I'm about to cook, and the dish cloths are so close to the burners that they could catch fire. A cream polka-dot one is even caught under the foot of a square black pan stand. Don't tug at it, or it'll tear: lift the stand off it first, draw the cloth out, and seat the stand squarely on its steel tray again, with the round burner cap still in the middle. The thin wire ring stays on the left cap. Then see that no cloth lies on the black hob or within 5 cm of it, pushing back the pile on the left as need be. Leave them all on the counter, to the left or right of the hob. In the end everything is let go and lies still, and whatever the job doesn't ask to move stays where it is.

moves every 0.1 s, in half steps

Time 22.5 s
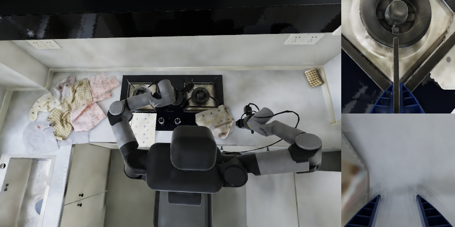C573 R596797318500599515600501492049e617680267 L506776352541591511568478430006e418714320

R467478498508492511509
R461484497506496513505
R468494502503500514500
R476500500500500510500
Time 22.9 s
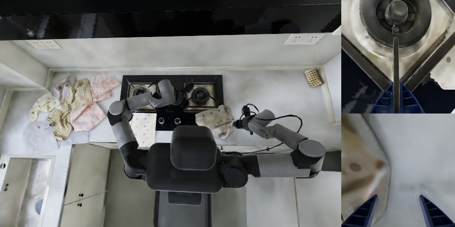C573 R589794318492598518599509495055e619681262 L506776352541591511568478430006e418714320

R484500501501500506500
R486500499501500506500
R489506498
R495512497
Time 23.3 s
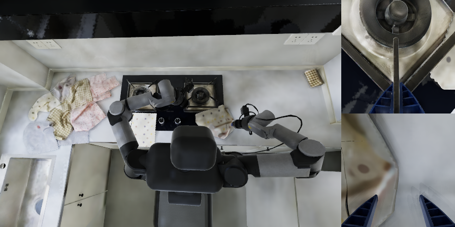C573 R587795318489598519599513495055e619681262 L506776352541591511568478430006e418714320

R497516496
R499512496
R501506496
hold
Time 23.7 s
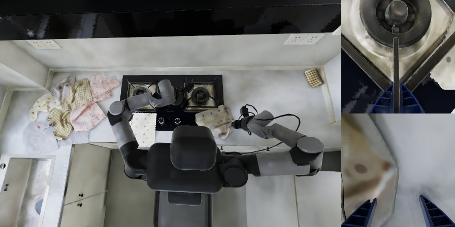C573 R587797318489598518599512495055e618681264 L506776352541591511568478430006e418714320

hold
hold
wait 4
R500502500500498500460
R500502500500498500460
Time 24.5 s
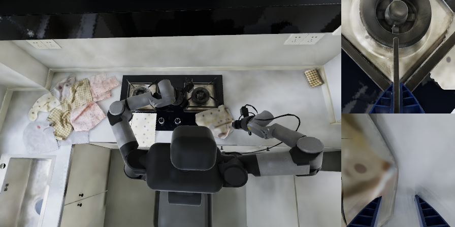C573 R587797318489598518599512495033e618681264 L506776352541591511568478430006e418714320

R500502500500500500460
R498502500500500500477
R498500500500500500492
hold
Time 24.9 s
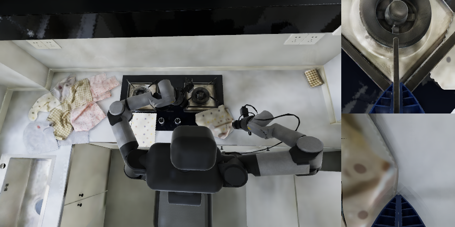C573 R587797318489598518599512495000e618681264 L506776352541591511568478430006e418714320

hold
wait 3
R498488500500500500540
R498474500500500500540
R480480504501500504530
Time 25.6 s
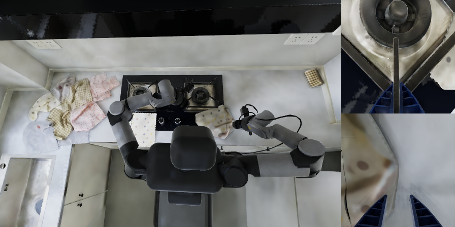C573 R586794317488598518599513495034e619681262 L506776352541591511568478430006e418714320

R464492505501500508510
R472506501
R487514498
R497516496
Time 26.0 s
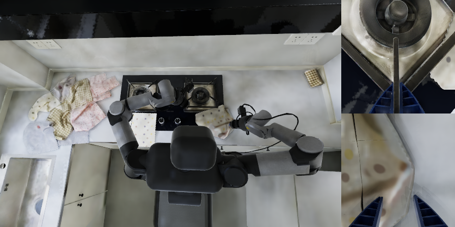C573 R581795318485597519599516495039e618680265 L506776352541591511568478430006e418714320

R501514496
R514510497
R524508498499500496500
R534504498498502488500
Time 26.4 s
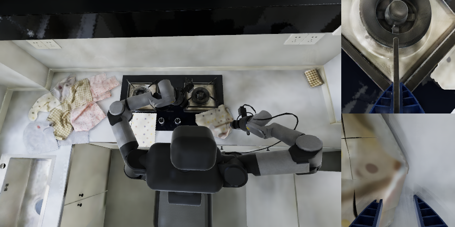C573 R584797318488598518599513495039e618680266 L506776352541591511568478430006e418714320

R534502498499502484500
R518500501500500488500
R512502498499498492500
R514502499499498494500
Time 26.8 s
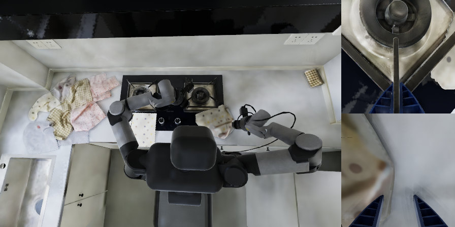C573 R588797317495598518600506495039e617680267 L506776352541591511568478430006e418714320

R518502499499500494500
R518500501501500494500
R518500501501502494500
R516502499499502494500
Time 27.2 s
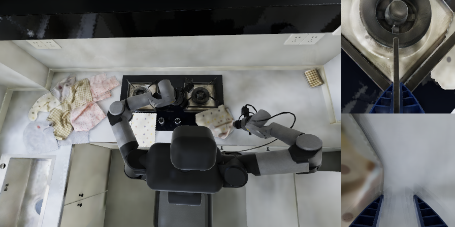C573 R592797318499598518600502495039e617680267 L506776352541591511568478430006e418714320

R510502498
R506500499
hold
hold
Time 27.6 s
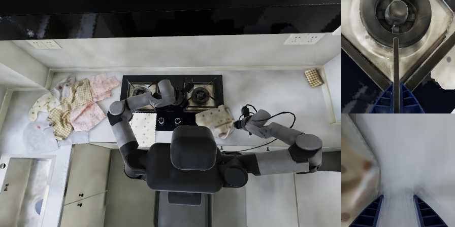C573 R592797317500598517600501495039e617679267 L506776352541591511568478430006e418714320

hold
hold
R493484505505500505513
R483468509508500511513
R465476509507500517507
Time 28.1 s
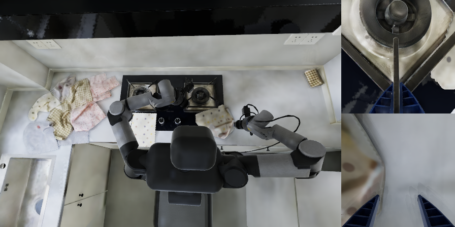C573 R591794318496598520600506495051e619681261 L506776352541591511568478430006e418714320

R457488508505500517500
R462496503501500516500
R470498502500500512500
R480500502501502508500
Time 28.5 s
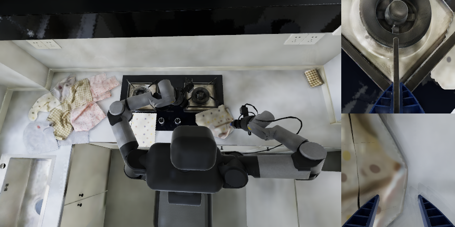C573 R584793319486597522599516495051e619682260 L506776352541591511568478430006e418714320

R486500501
R489506498499500504500
R491510498
R496514499498500502500
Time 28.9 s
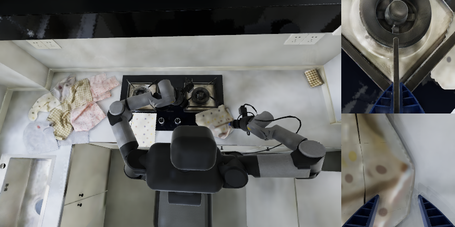C573 R581794319483596522598518495051e619681261 L506776352541591511568478430006e418714320

R498512498
R500512498
R500512498
R502508498
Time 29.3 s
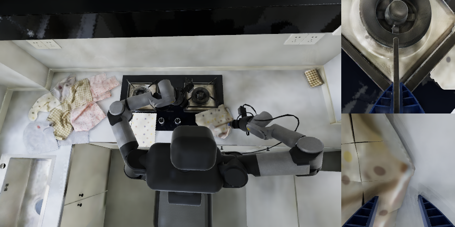C573 R581796319482596522598519495051e618680264 L506776352541591511568478430006e418714320

R502504498
R502502498
R502502498
hold
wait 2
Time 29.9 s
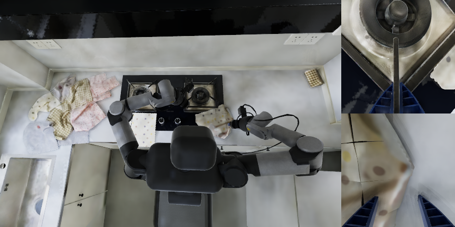C573 R581796319483596522598519495051e618680264 L506776352541591511568478430006e418714320

R498486498496500499500
R496472499493498497500
R483474507495500497500
R473486509497504496500
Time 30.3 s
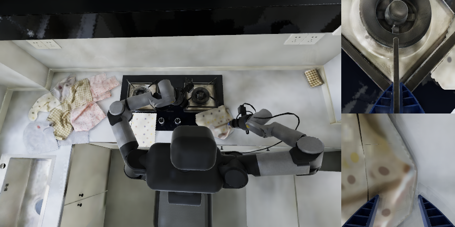C573 R580793318485597517598516492051e618679265 L506776352541591511568478430006e418714320

R474494505497502496500
R478494502497502496500
R480496504
R484502503
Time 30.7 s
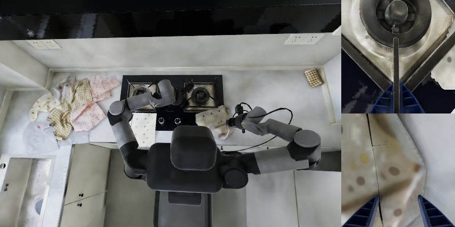C573 R576793319488598516599514490051e615677271 L506776352541591511568478430006e418714320

R490508502
R494512499
R496508499
hold
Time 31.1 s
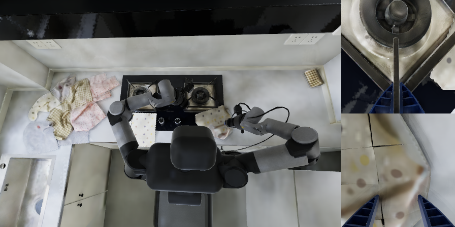C573 R575794319488598516599514490051e614676273 L506776352541591511568478430006e418714320

hold
hold
hold
hold
R502500502498500500460
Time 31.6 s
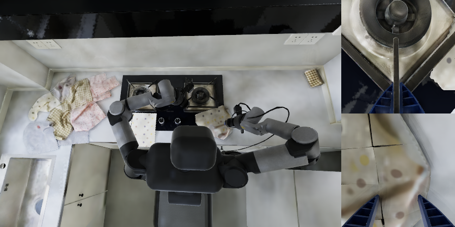C573 R575794319487598516599514490045e614676273 L506776352541591511568478430006e418714320

R504502501498500500460
R504502501500500500462
R500500500500500500481
hold
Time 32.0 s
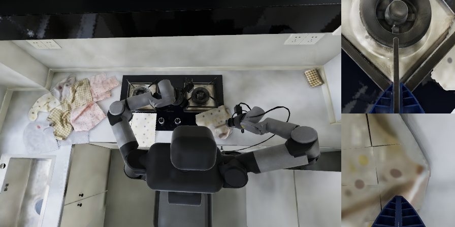C573 R576795319488598515599514490000e614676274 L506776352541591511568478430006e418714320

hold
hold
hold
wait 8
R508496499505498505530
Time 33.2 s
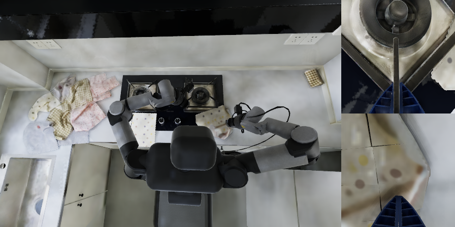C573 R576795319488598515599514490000e614676274 L506776352541591511568478430006e418714320

R515492495508496509530
R517492493506498509521
R510502498503500506500
R507512503501502504500
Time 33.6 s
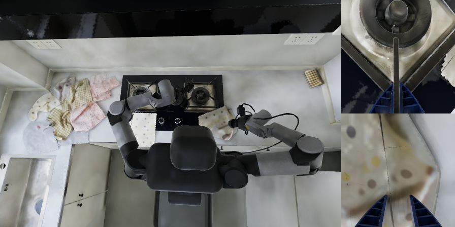C573 R578794319481596519598520494029e618680265 L506776352541591511568478430006e418714320

R506512499
R506514497
R502516498
R504514497
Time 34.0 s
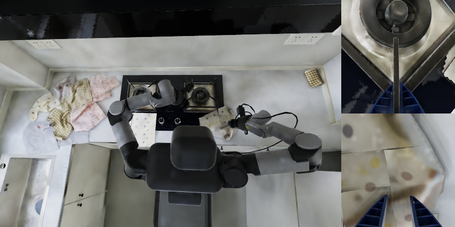C573 R578796319481596519598521494029e617679267 L506776352541591511568478430006e418714320

R505508495
R505504495
R505504495
R505504495
R505504495
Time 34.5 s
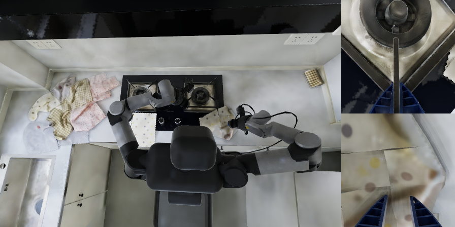C573 R578796319481596519598521494029e617679268 L506776352541591511568478430006e418714320

R503504495
R503502495
R503502495
R503502495
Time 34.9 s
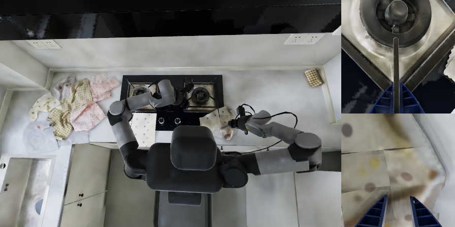C573 R578796319481596519598521493029e617679268 L506776352541591511568478430006e418714320

R501502496
R502502498
R502502498
R501502496
R501502496
R502502498
R502502498
R501502496
R507488495499500492519
R513474494499500484519
R516480497501498482513
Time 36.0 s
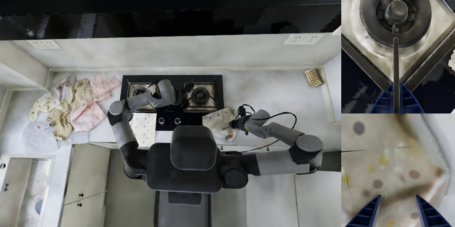C573 R582794317489598517599512492046e617679266 L506776352541591511568478430006e418714320

R517492503501498482500
R516500499499498484500
R506506499501498492500
R498512500
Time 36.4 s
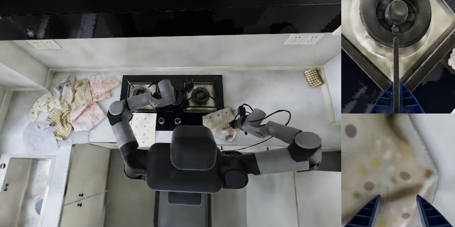C573 R584794317498598518600504493047e616678269 L506776352541591511568478430006e418714320

R498516498
R498512500
R500512500
R500514498
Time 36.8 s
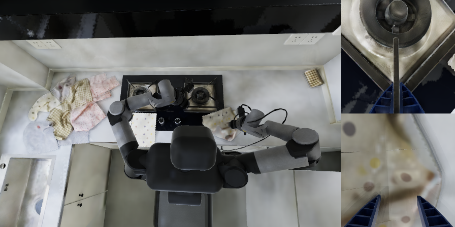C573 R584796318498598518600504493047e615677272 L506776352541591511568478430006e418714320

R502510498
R501510496e502508502
R501508496e502508502
R500500500
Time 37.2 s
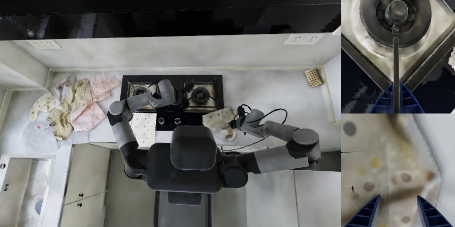C573 R584796318498598518600503493047e615678272 L506776352541591511568478430006e418714320

R500500500
R498494498
R500492498
R498496502e503502493
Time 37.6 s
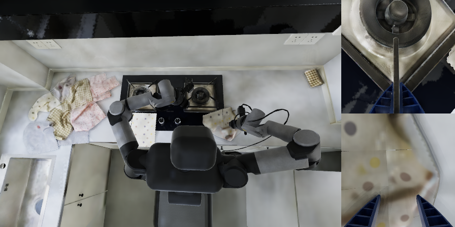C573 R584796318498598517600503493047e616678271 L506776352541591511568478430006e418714320

R496498503
hold
hold
hold
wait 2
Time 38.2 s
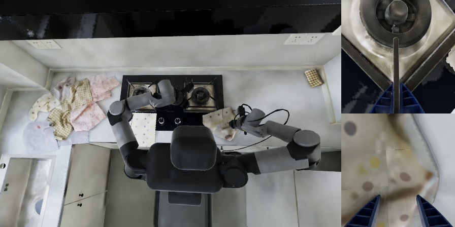C573 R584795318498598517600503493047e616678270 L506776352541591511568478430006e418714320

hold
hold
hold
hold
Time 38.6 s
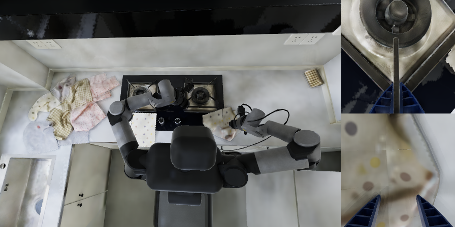C573 R584795318498598518600504493047e616678270 L506776352541591511568478430006e418714320

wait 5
R514502499502498498500
R526504499501494496500
R541504501501496496500
R543502504501498496500
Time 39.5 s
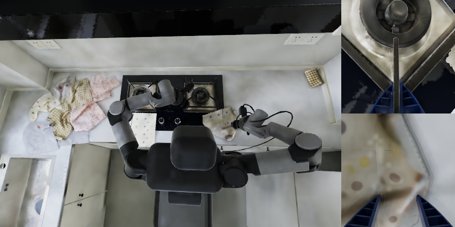C573 R589796318499598519600502497047e617679267 L506776352541591511568478430006e418714320

R540502505
R531502504
R527502503500500498500
R523500502
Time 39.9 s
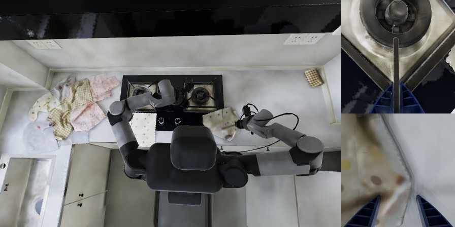C573 R595796319500598519600501498047e618680264 L506776352541591511568478430006e418714320

R521500502502500500500
R519500503
R518502501
R518500501502500500500
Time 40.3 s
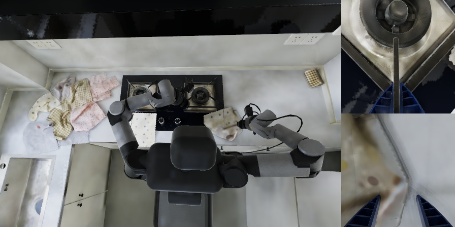C573 R598796319499598520600501499047e619681262 L506776352541591511568478430006e418714320

R512500500
R506500501
R504500501
R504500501
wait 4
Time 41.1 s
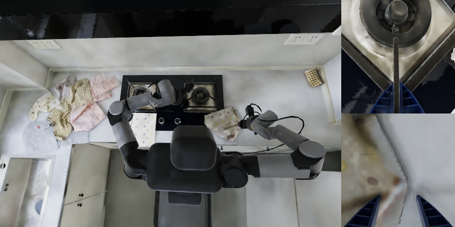C573 R599796319500598520600501498047e619682260 L506776352541591511568478430006e418714320

hold
R492494499499500504508
R481488497500498510508
R480492502503500514505
R482500501502502512500
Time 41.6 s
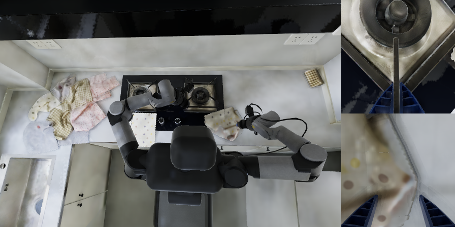C573 R595795319493598520600508499055e620683258 L506776352541591511568478430006e418714320

R488504500500502510500
R489504496499500508500
R496508499499500506500
R496512499
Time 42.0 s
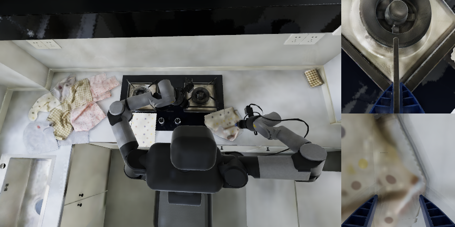C573 R593796319487597520599513499055e620683258 L506776352541591511568478430006e418714320

R502510498
R501504496
hold
hold
hold
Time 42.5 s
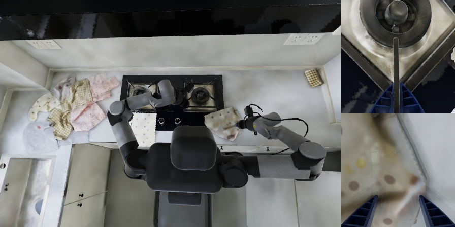C573 R593797318487597520599514499055e619682259 L506776352541591511568478430006e418714320

R502504500499500496460
R504508499500502490460
R499506496501500492460
R495504493499498496477
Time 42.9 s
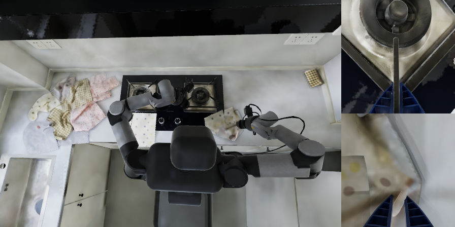C573 R594797319492597521600508498014e619682261 L506776352541591511568478430006e418714320

R497504492498500498487
R497504494498500498488
R499504494498500500488
R499502494
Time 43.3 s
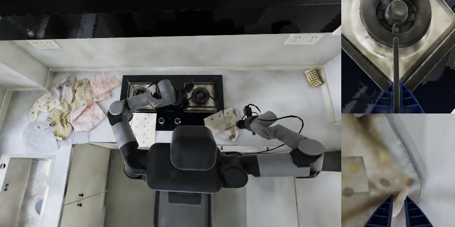C573 R594797319493598521600508499013e619681262 L506776352541591511568478430006e418714320

R499502494
R501502496
R501502496
R501502496
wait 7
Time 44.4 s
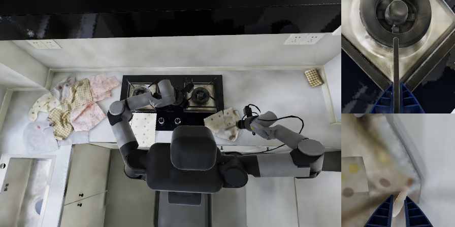C573 R594797319492598521600508499013e619682260 L506776352541591511568478430006e418714320

R537478501502498500490
R572456505504496499490
R581462522508502501490
R576480527510502500490
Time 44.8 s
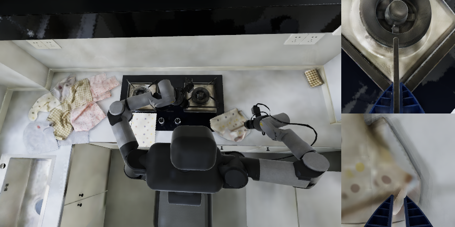C573 R606793318492597521600508502013e621687250 L506776352541591511568478430006e418714320

R575492519506500501490
R574494517
R576496516506500499490
R574496517
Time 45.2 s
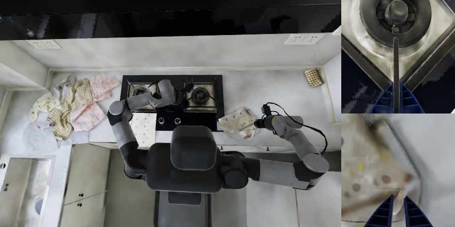C573 R621792320491597523600508503013e621688250 L506776352541591511568478430006e418714320

R574496517
R579496518506500499490
R578496516e498498525
R578496514
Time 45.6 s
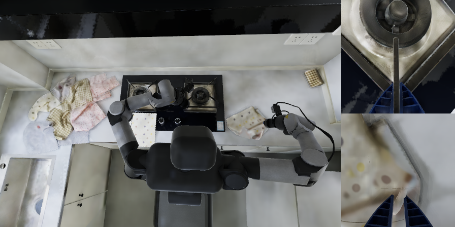C573 R635793321490596525599509504013e621688253 L506776352541591511568478430006e418714320

R577494518504500497490
R577492520505498495490
R539494523508500501490
R529498523506500501490
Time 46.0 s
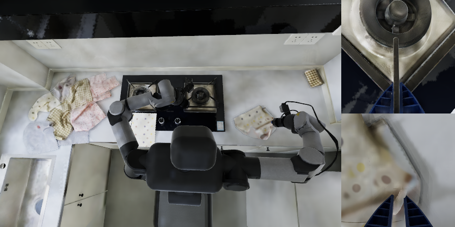C573 R647793322491596526600508505013e622695256 L506776352541591511568478430006e418714320

R531504515
R530508517
R524504518506500501490
R519502515
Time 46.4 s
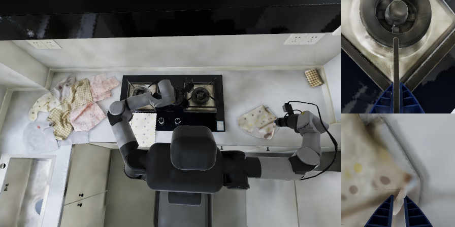C573 R652795324491596526600508506013e622701257 L506776352541591511568478430006e418714320

R518502511
R516502511
R514502510
R514500510
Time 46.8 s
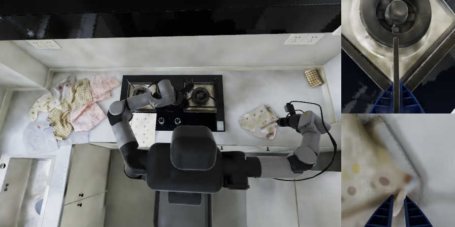C573 R655796324491596527600508505013e622705259 L506776352541591511568478430006e418714320

R512500510
R508498509
R501498508
R501498506
